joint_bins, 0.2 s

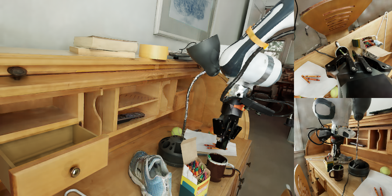R joints 6 12 -36 -131 32 128 -23, 447 -190 149, 2 33 -95, 50 81 29, 15. Camera 359 468 451, 52 -82 -25, -83 -55 10

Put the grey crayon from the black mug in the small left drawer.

120 142 130 137 135 116 125 48
